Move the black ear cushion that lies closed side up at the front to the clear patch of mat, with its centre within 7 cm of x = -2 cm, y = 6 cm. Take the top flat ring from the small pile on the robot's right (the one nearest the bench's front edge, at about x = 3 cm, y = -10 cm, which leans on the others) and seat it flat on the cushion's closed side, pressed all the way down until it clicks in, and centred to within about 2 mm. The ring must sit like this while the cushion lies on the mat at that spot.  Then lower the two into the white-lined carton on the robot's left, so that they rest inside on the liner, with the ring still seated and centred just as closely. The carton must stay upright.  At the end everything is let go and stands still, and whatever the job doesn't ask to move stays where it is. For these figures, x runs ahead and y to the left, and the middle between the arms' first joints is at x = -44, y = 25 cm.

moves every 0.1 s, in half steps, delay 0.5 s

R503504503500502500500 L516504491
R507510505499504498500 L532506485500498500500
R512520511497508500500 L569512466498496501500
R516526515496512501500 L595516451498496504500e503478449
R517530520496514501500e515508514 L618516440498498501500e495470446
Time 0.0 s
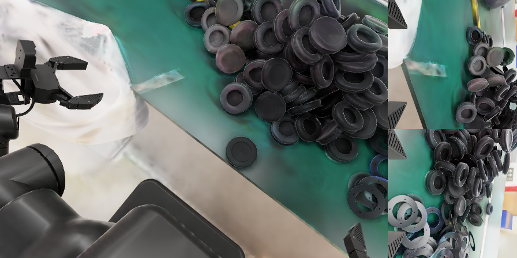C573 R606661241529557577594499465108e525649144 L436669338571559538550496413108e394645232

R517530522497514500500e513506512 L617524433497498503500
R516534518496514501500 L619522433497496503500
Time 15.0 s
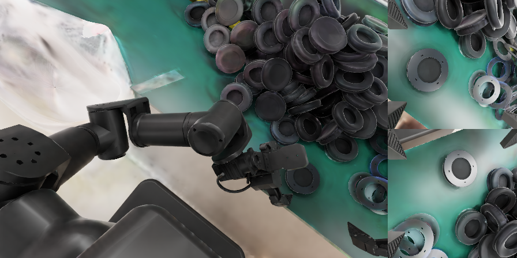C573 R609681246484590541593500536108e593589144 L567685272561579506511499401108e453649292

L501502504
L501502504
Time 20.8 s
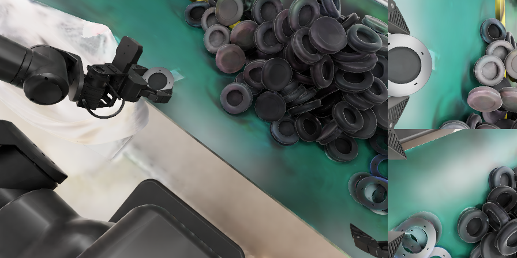C573 R609681246484590541593500536108e593589144 L472680344540580545576499435095e389565309

L371502525501462502490
L369508514501462502490
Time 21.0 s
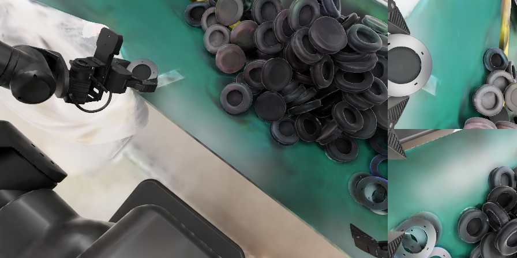C573 R609681246484590541593500536108e593589144 L460680351533580550584499446095e389560306

L367506515501462502490
L369508511498462501490
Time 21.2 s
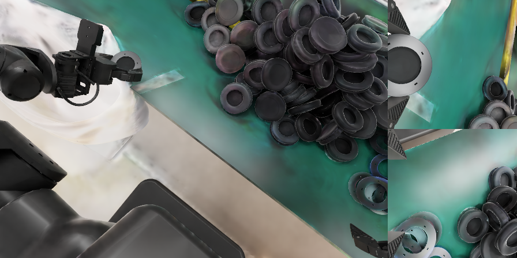C573 R609681246484590541593500536108e593589144 L447679357526580554591499458095e389556304

L370504512501462502490
L376514513501462502490
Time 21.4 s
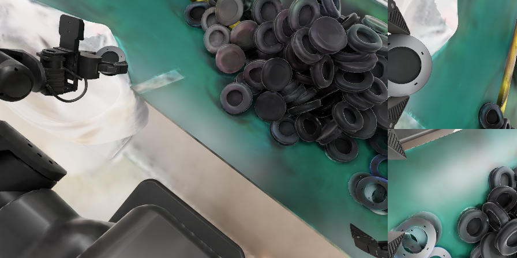C573 R609681246484590541593500536108e593589144 L435679361518580557596499471095e388555302

L382528510500462500490
L400550510500464500490
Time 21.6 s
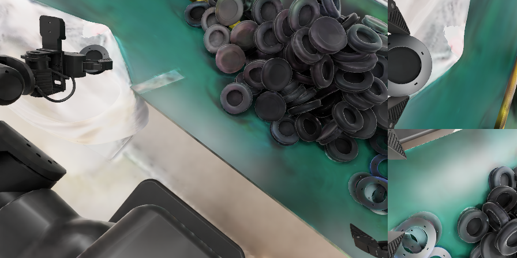C573 R609681246484590541593500536108e593589144 L421680362510580559599500484095e387554301

L407564509501464502490
L426568506500468500490
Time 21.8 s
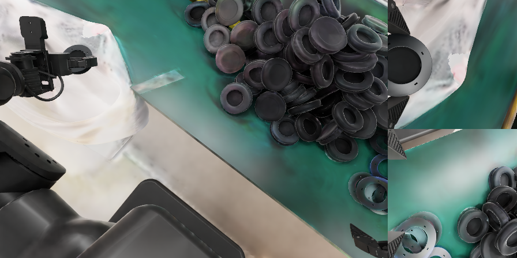C573 R609681246484590541593500536108e593589144 L408681363501580560600500498095e385554299

L434564507500472500490
L456546507500480500490
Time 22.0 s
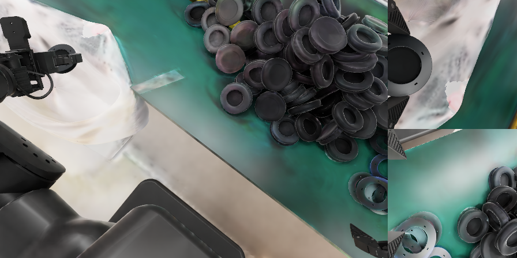C573 R609681246484590541593500536108e593589144 L395682365492580559599500513095e384555298

L471530504500486500490
L488512505501494502490
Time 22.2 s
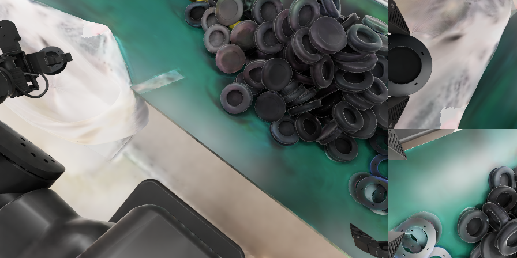C573 R609681246484590541593500536108e593589144 L385688365484580558597500526095e382560299

L497504503
hold
